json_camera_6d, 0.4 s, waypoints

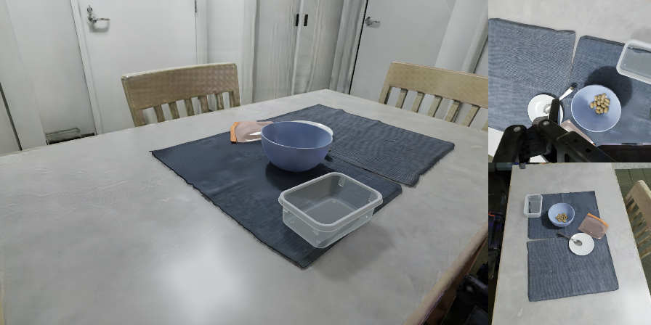R 213 -287 395, 21 81 55, -58 55 -60, 89. Camera 314, 5 -89 -46
{"arm": {"position": [0.213, -0.287, 0.395], "rotation": [0.787, 0.191, -0.587, -0.580, 0.554, -0.597], "gripper": 0.089}}

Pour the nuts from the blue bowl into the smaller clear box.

{"arm": {"position": [0.195, -0.260, 0.416], "rotation": [0.793, 0.200, -0.576, -0.578, 0.547, -0.605], "gripper": 0.045}}
